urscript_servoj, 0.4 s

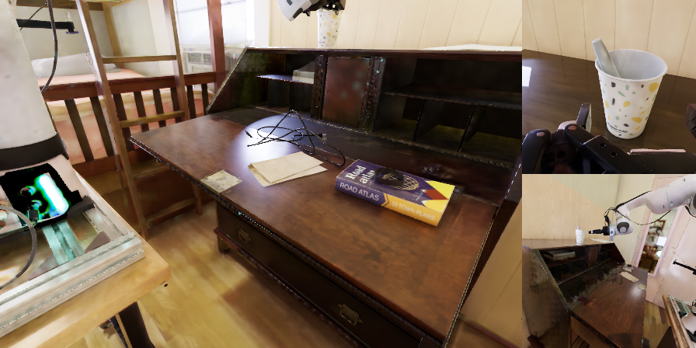R joints -4 22 -11 -96 111 147 62, 822 -132 348, 93 28 -26, 29 -96 0, 83. Camera -31 -639 268, 65 60 -46, 68 -74 -1
servoj([-0.0671, 0.3792, -0.1934, -1.6671, 1.9340, 2.5668, 1.0885])
rq_move(1)

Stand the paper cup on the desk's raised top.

halt
